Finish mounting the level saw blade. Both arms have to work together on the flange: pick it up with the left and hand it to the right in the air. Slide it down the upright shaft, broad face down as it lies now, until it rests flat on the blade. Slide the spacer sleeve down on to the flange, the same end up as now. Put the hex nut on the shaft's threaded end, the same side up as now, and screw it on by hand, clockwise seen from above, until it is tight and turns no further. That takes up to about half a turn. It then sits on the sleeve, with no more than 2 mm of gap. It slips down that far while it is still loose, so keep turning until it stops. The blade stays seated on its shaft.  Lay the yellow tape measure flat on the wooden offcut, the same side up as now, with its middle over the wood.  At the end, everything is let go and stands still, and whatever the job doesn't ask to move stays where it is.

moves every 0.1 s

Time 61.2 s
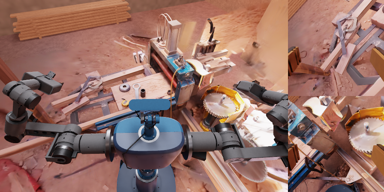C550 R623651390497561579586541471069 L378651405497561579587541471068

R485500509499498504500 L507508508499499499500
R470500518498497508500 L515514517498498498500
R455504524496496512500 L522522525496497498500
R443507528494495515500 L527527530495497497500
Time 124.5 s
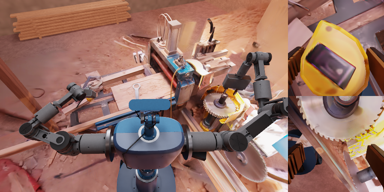C550 R645707429501600500599499485058 L393733446503587549600500493058

L470503524
L463504529
L469513524
L477520519
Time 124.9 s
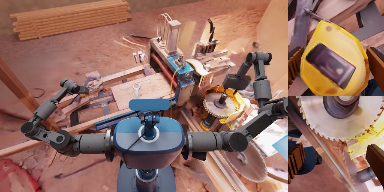C550 R645707429501600500599499485058 L379737457503587549600500494058

L488526510
L497529502
L500527500
L500524500
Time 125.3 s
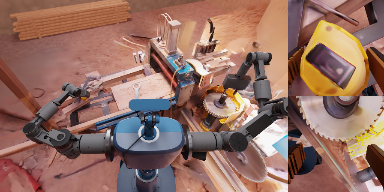C550 R645707429501600500599499485058 L377749459503587549600500494058

L500517500
L500510500
L500504500
hold
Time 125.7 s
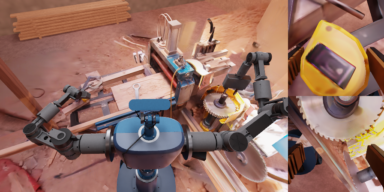C550 R645707429501600500599499485058 L377752459503587549600500494058

hold
hold
L500500500500500500514
L500500500500500500506
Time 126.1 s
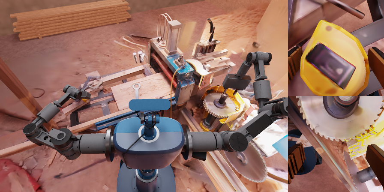C550 R645707429501600500599499485058 L377752459503587549600500494065

hold
hold
hold
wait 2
L500492500
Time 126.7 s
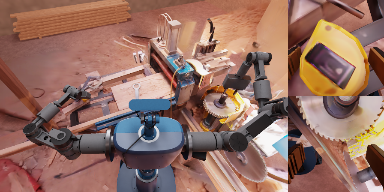C550 R645707429501600500599499485058 L377752459503587549600500494064

L500484500
L501473499
L502466498
L505459494
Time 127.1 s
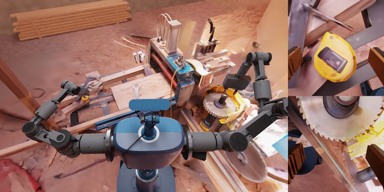C550 R645707429501600500599499485058 L378739458503587549600500494064

L509454490
L508460492
L506468493
L504483496
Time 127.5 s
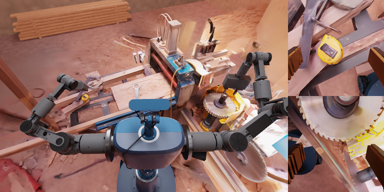C550 R645707429501600500599499485058 L380724455503587549600500494064

L501496500
hold
hold
hold
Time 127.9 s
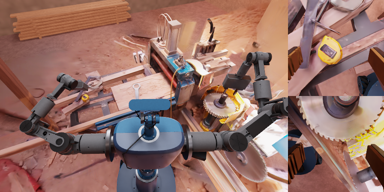C550 R645707429501600500599499485058 L380723455503587550600500494064

hold
hold
hold
hold
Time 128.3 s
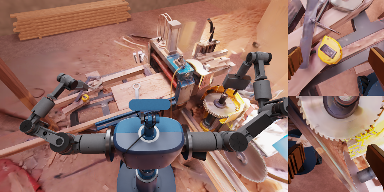C550 R645707429501600500599499485058 L380723455503587550600500494064

hold
hold
hold
hold
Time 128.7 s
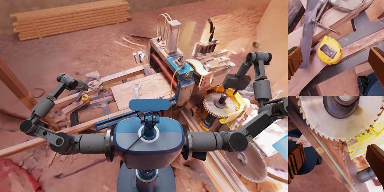C550 R645707429501600500599499485058 L380723455503587550600500494064

done
